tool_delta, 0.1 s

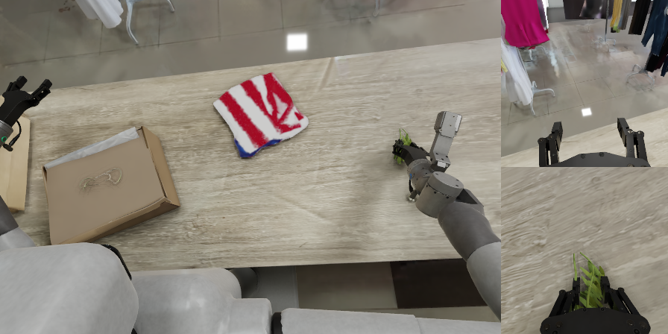R 319 836 274, 10 74 67, 95 13 -28, 28. L -644 639 419, 22 27 94, 98 -5 -22, 72. Camera 865, -12 96 26, 99 12 0

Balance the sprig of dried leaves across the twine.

R514496486500501500499 L500500500
